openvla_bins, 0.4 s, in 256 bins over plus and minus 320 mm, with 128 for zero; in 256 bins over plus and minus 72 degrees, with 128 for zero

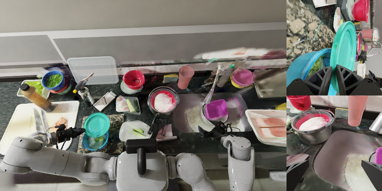R 398 190 985, -35 -33 88, 91 -34 24, 89. L -388 229 1006, 76 -13 64, 42 -65 -64, 14. Camera 1136, 0 -52 -85

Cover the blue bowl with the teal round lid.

128 128 128 128 128 128 253 127 151 115 127 129 125 0
